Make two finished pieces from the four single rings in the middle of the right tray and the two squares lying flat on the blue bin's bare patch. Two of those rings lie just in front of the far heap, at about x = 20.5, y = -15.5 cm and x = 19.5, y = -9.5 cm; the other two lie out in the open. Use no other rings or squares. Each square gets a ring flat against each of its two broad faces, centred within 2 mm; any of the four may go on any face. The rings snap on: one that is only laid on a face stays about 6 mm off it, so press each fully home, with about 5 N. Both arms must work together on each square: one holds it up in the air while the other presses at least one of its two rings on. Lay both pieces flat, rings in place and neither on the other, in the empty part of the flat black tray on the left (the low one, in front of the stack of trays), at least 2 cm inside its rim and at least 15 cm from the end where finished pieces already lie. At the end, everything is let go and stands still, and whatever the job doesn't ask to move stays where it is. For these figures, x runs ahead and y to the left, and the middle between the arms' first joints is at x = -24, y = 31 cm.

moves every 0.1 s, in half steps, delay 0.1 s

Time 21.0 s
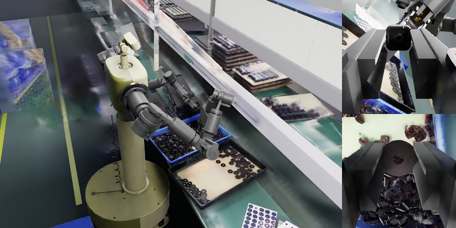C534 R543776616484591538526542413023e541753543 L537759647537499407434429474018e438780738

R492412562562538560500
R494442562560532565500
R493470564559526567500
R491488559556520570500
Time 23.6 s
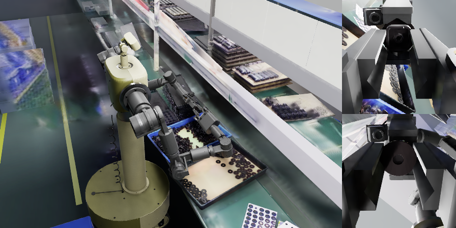C534 R539758647462500593435571474023e507782554 L537759648537499407434429474018e438780738

L500500500500500500514
R502500494 L500500500500500500511
R505500489
R517502459493502497500 Le502496520
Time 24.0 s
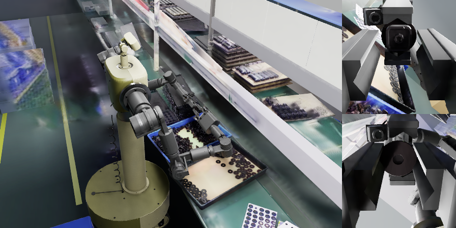C534 R538758647462500592435571474023e508782553 L537759648537499407434429474030e438780738

R528502432488502493500 Le503494525
R545504406467500480500
R555508386446500467500
R567522378437500459500
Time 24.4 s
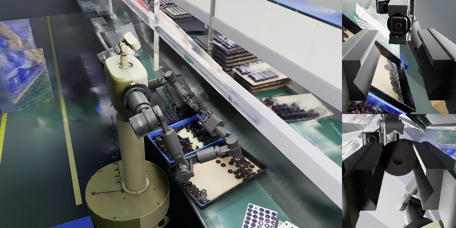C534 R545759631463521591442571460023e518776543 L537759647537500407434429474030e439779741

R570540377430500459500
R572566376428498460500
R572588376428496460500 Le502496516
R567592385429496462500 Le501496518
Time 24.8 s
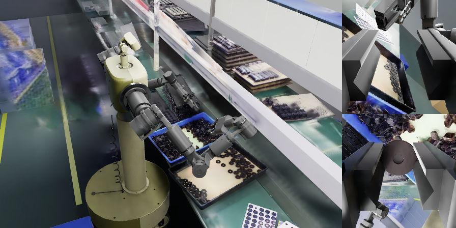C534 R560770605477572565463555425023e536758527 L537759647537500407434429474030e439779741

R564596392428496464500
R549596423431494468500
R532596448436494472500
R516582476460496481500
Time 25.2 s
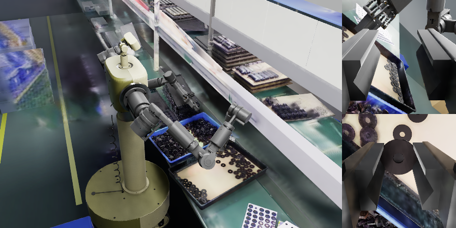C534 R572795583500599511477511403022e540750524 L537759647537500407434429474030e439779743

R507570494480498492500
R501544498493500497500
R498520499
R501508498
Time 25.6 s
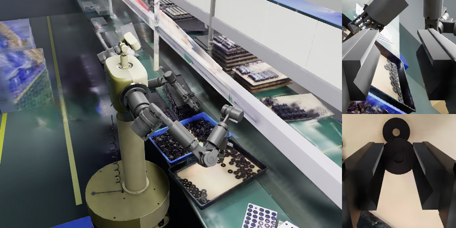C534 R572805583503600503478503402022e539752527 L537759647537500407434429474030e439779743

hold
hold
hold
R507504499
R514508497
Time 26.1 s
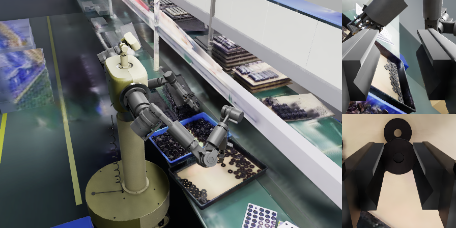C534 R573806583504600503478504402022e539753527 L537759647537500407434429474030e439779743

R516514498
R514520497
R505516498
R500510500
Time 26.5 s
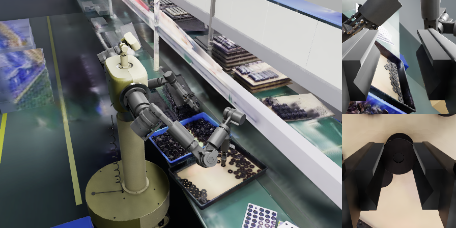C534 R576809583504600503478504402022e539753527 L537759647537500407434429474030e439779743

R500504500
hold
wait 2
R501504498
R501506498
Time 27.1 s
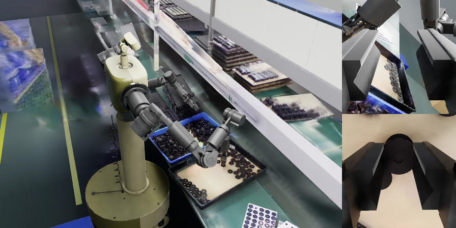C534 R576810583504600503478504402022e538754527 L537759647537500407434429474030e439779743

R500510500
R500514500
R500516500
R500514500
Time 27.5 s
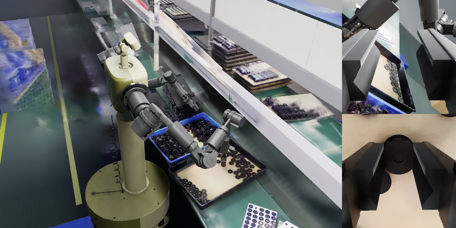C534 R576812583504600503478504402022e538754526 L537759647537500407434429474030e439779743

R498510499
R500506500
hold
hold
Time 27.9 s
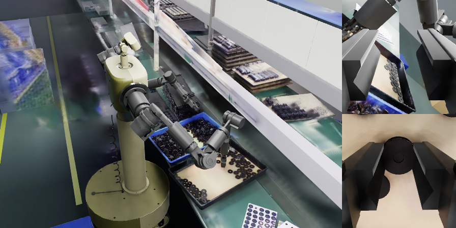C534 R576814582504600503478504403022e537755526 L537759647537500407434429474030e439779743

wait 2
R500490500
R500482500
R497446503502500501500
R496412505506500502500
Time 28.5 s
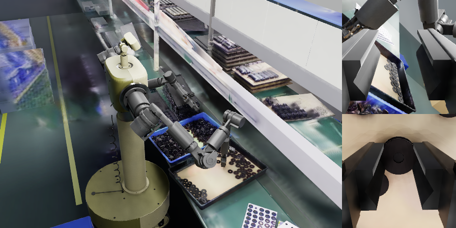C534 R576811582504600503478504402022e538754526 L537759647537500407434429474030e439779743

R483390532528502511500
R469378554546504519500
R451376582560506527500
R437374606571506533500
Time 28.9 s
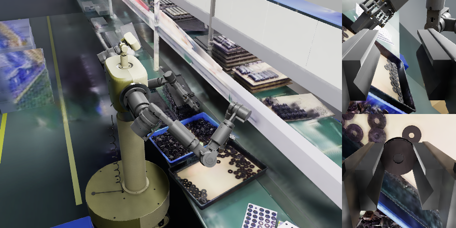C534 R569782594491594534473531409022e541751528 L537759647537500407434429474030e439779743

R431386610572504536500
R430396612572504536500
R428434613573504538500e434596562
R428466613572502540500e401612572
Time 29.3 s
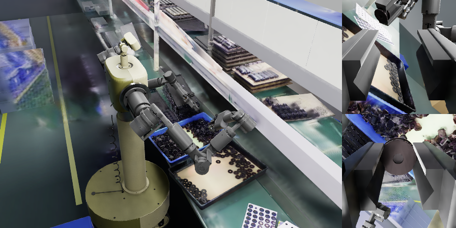C534 R554761618472556578456565438023e532763536 L537759647537500407434429474030e439779743

R433484605568500541500
R439492596566500540500
R456496571548500530500
R470496548528498520500
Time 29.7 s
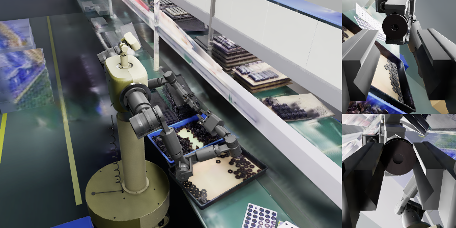C534 R542759638462507592438572469023e513780549 L537759647537500407434429474030e439779743

R484496528513498510500
R494500515
R498500506
hold
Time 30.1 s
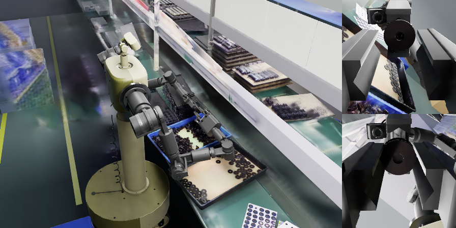C534 R540759642462500592435571473023e508782554 L537759647537500407434429474030e439779743

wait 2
R498500504
R496500509
R493500517
R490500520
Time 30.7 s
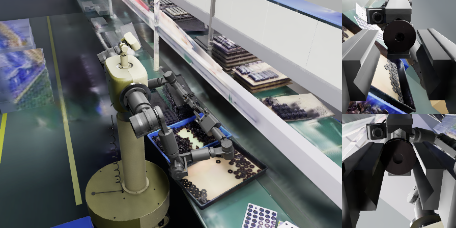C534 R539758644462500592435571473023e507782555 L537759647537500407434429474030e439779743

R492500514
R497500507
L500500500500500500488
L500500500500500500488
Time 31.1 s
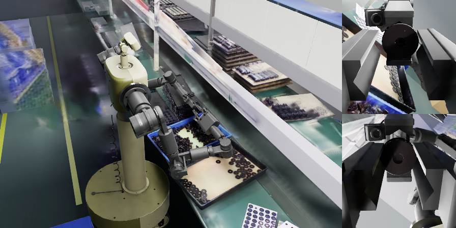C534 R538759646462500592435571473023e506782556 L537759647537500407434429474028e439779743

L500500500500500500491
hold
hold
hold
R499500502500500500526 L500500500500500500506
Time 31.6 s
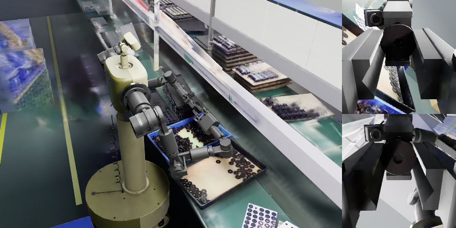C534 R538759646462500592435571473023e506782556 L537759647537499407434429474023e439779743

R500500500500500500526
R502500494500500500519 L498500506
R505500489 L495500511
R508502480487500488500 L478502538507502505500
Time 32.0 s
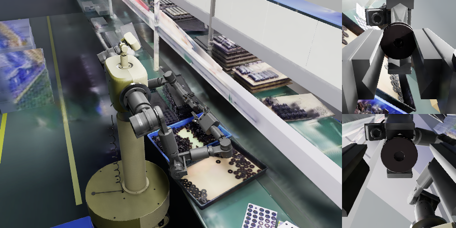C534 R538758645462500592435571473048e509781555 L537759648537500407434429474023e438778747

R511502474477500478500 L463502565516504509500
R510510480458496459500 L443504598528504516500
R508516486442492446500 L425504621538506522500
R499534508434486439500 L416506636547506523500
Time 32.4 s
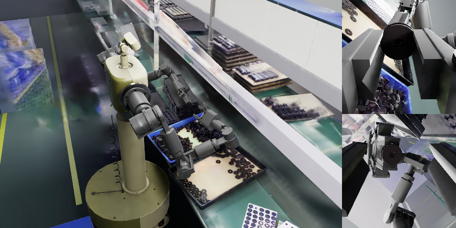C534 R539760641463531588452575454048e518776553 L526760664533517407442426465023e436772761

R488556530431480437500 L409504642548506526500
R480570550427476440500 L409504644548506526500
R472578564426472444500 L409504642547504528500
R470580568429468452500 L409502642548504526500
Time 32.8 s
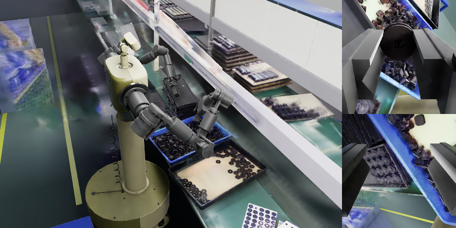C534 R535777651481588543498544410048e534754569 L505761699520559421457433439023e433747789

R471580566430468459500 L409502644550502525500e464348583
R477578556449478471500 L411520645550500527500e464378557
R478576547467484480500 L414534646548500526500
R488568525482492491500 L422562643548500524500
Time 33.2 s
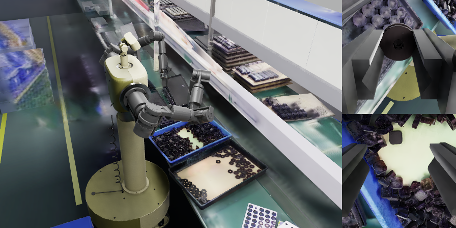C534 R530796662499600502520502402048e530739594 L485765730505586449467453418023e426722803

R493556508 L430586640551500523500
R500536500 L441598612549500522500
R500518500 L454598585546500521500
R502506501 L471598551533500514500e521478496
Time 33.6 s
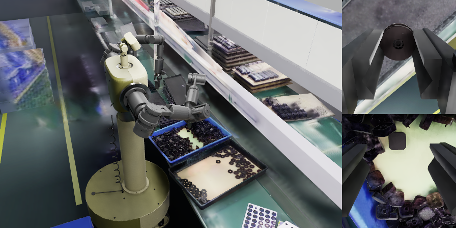C534 R528803664500600501522501402048e526740597 L473783753490597479473477407023e423714806

L482600518520500508500
Re510488497 L489590506511500505500
Re510488496 L490580498
L494554498
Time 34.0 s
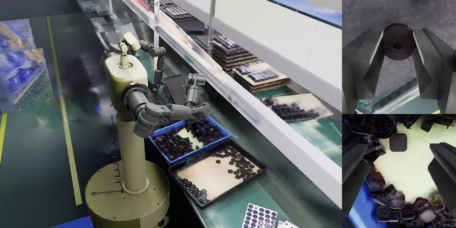C534 R528803664500600501522501402048e527739597 L469805758484598493474489404023e426718804

L496532498
L498516499
L499506497
hold
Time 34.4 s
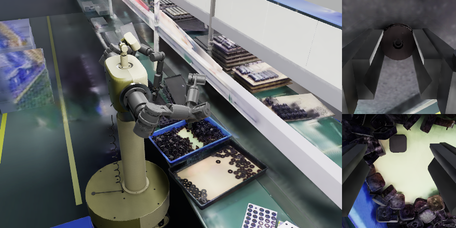C534 R528803664500600501522501402048e527739597 L468810758483598493474489404023e426722804

hold
hold
hold
R499500497500490500460 L500500500500500500514
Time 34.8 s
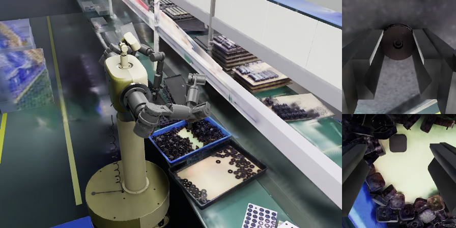C534 R528803664500600501522501402048e528738597 L468810757483598493474489404023e426722804

R499500497500480500460 L500500500500500500510
R498502495500462500471 L500498500500500500507
R497504492500446500491 L502496501
R499522493500448500506 L506472502
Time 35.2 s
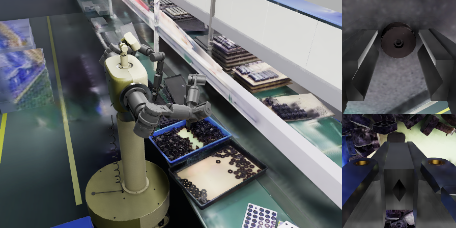C534 R528804663500600501544501410000e529738596 L468810757483598493474489404032e426722804

R498536495500452500506 L509448504
R500542496500472500506 L511436505
R499544497500492500506 L513430505
R498530499500498500505 L509446504e510508496
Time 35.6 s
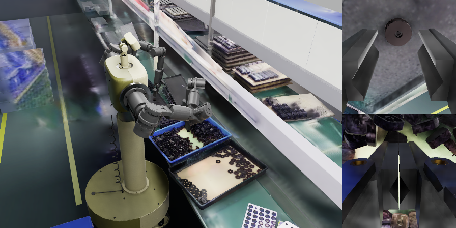C534 R527811662500600501567501426001e530740593 L470799758484598493474489404032e428718804

R500514500500500500505 L507466503e509528493
R501506498500500500505 L502486501
R500502500500500500505
R499502497500500500505
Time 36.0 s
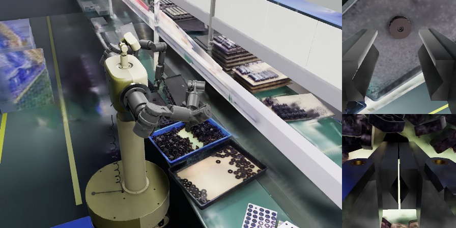C534 R527814662499600501568501426001e529742592 L472793759484599493474489404032e429719803

R499500493500500500505
R495500485500500500505e511498489
R491500479498500499505e513500484
R492500477498500499505
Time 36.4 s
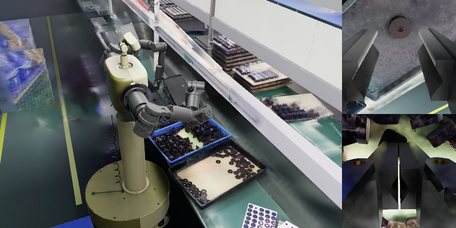C534 R527814660500600501568501426001e530742591 L472793759484598493474489404032e429719803

R491500479500500500505
R495502485500500500505
R497502492500500500505
R497488497500500500505
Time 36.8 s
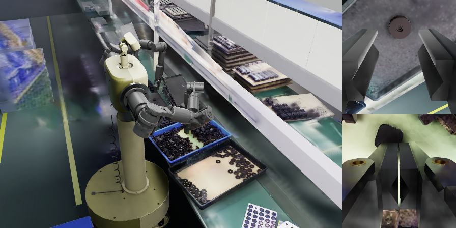C534 R525814657500600501567501426001e532743588 L472793759484598493474489404032e429719803

R499476497500500500505
R504470506500534500534
R505466513500566500534
R504478512500562500523
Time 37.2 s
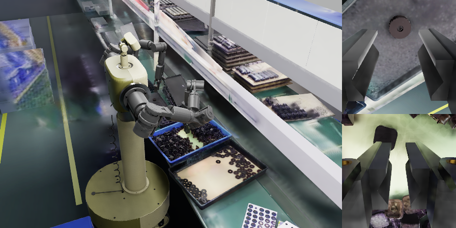C534 R526809657500600500546501411030e531742589 L472793759484598493474489404032e429719803

R504492512500556500505
R502498505500530500500
hold
hold
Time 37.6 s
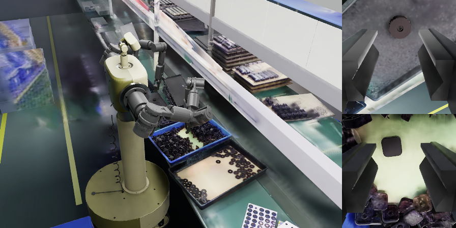C534 R526807659500600500522500402035e530742592 L472793759484598493474489404032e429719803

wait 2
R500504506500490500490
R500508511500480500490
R499518508500484500494
R498526504500490500500
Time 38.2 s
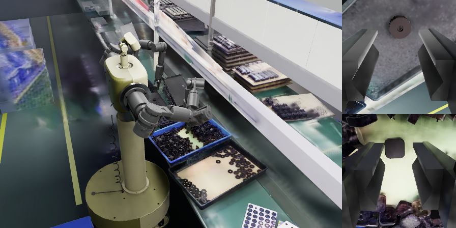C534 R527809660500600500531500405023e530742592 L472793759484598493474489404032e429719803

R499520502
R500512500
R500506500
hold
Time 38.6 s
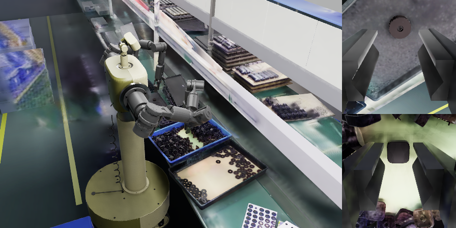C534 R526812660500600500534500406023e529743592 L472793759484598493474489404032e429719803

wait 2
R500502500
R500504500
R500510500
R500514500
R500512500
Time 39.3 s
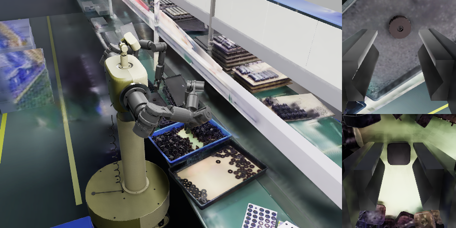C534 R526814660500600500534501406023e529744592 L472793759484598493474489404032e429719803

R500506500
R500504500500502500488
R500502500500502500488
R500500500500500500492
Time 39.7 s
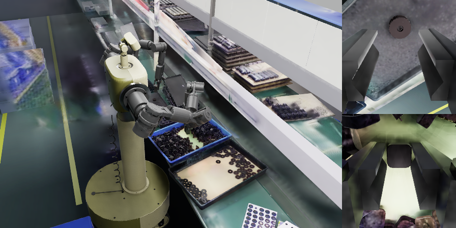C534 R526815660500600500534501406016e528744592 L472793759484598493474489404032e429719803

R500500500500500500495
R500500500500500500495
R500500500500500500495
R500492500500500500505 L501492498
R500482500 L501482498
R500446500 L511454483491500496500
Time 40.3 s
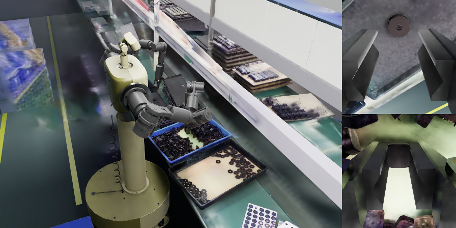C534 R526815660500600500534500406016e529744591 L471792758484598493474489404032e429719803

R500412500504502502500 L520430467483500493500e509502495
R504388495517508507500 L540420434471500486494e509510493
R508378490528512511500 L556418404458502481494
R516376481541520521500 L575418386449502477495
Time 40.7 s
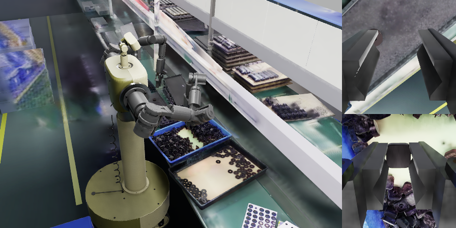C534 R526794660496600509530510405016e533740588 L477777748491597476472475407028e431719802

R520376473551526529500 L588420374446500474500
R524388469554528533500 L591446368446498474500
R525402465552528536500 L590470370447498472500
R526438463552524541500 L588488370447498472500
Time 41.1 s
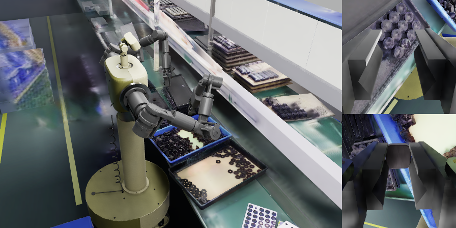C534 R530768655480586547505549413016e540747569 L497762720510579440464446424026e434727799

R526470463552522543500 L590496370447498472500
R524490462549520548500 L588498370447496470500
R524498462549518548500 L586496369447494470500
R521502463546516551500 L577498365449494471500
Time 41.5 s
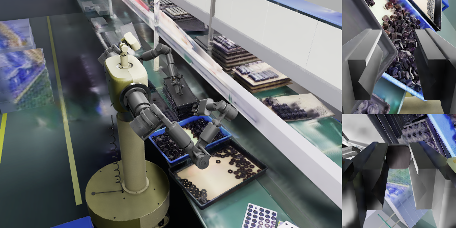C534 R536760647467551580472575440016e530767548 L516761691525545414449431449026e435751786

R521500465545512553500e405568483 L569498362449492471500
R514496477540506545500e425548508 L560498363458492476500e503600356
R507500488534504538500 L554498367466494484500e513572356
R501498503521502524500 L543496394479498489500
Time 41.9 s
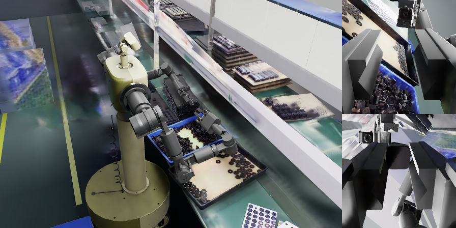C534 R540760641462510592441574468017e513780543 L532760662536508407436429469026e435774761

R495500511510500513500 L531496420490498498500
R496498509505500504500 L519496454
R498498506 L506498479
L503502493
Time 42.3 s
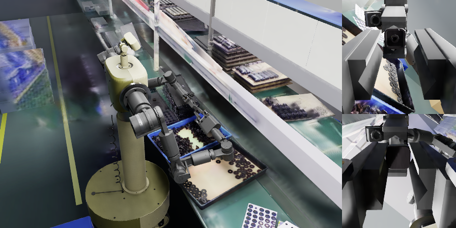C534 R540759642463500593435571474017e508782546 L537759647537500407435429474026e439778746

hold
hold
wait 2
R498500504
R497500507
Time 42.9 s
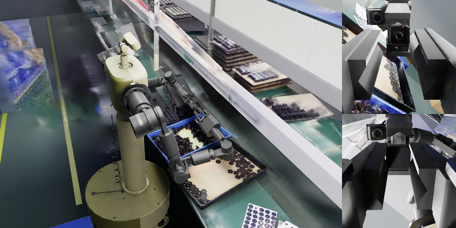C534 R540759642462500593435571474017e508782546 L537760647537500407435429474026e439778746

R493500512
R491500516
R495500513
R497500507
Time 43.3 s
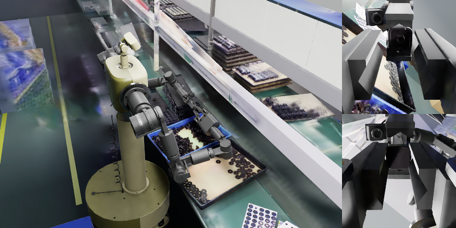C534 R538759645462500593435572474017e507783547 L537760647537500407435429474026e439778746

L500500500500500500485
L500498500500500500485
L500500500501500498491
L500500500501500498494
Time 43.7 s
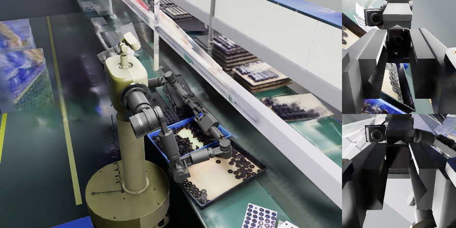C534 R538759646463500593435572474017e507783548 L537760647537500407435429474017e439778746

L500500500500500500494
L500500500500500500494
R500500500500500500517 L500500500500500500504
R500500500500500500517
